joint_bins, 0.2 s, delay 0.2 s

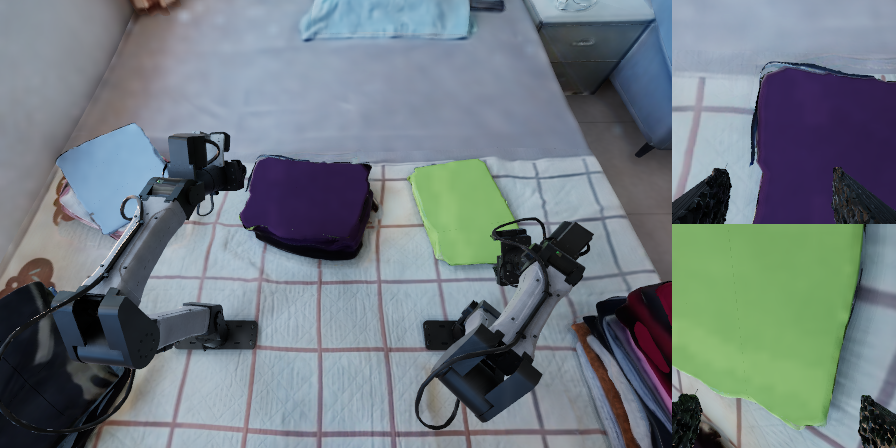R joints -45 47 34 -52 -25 43, 183 -391 105, 56 3 -82, -82 -10 -56, 80. L joints -5 70 58 -30 5 -6, 361 262 211, 73 -15 -67, -9 -99 13, 51. Camera -137 -11 848, 48 2 -88, 1 -100 -2

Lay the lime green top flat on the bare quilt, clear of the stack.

128 128 128 128 129 129 217 128 128 128 128 128 128 137
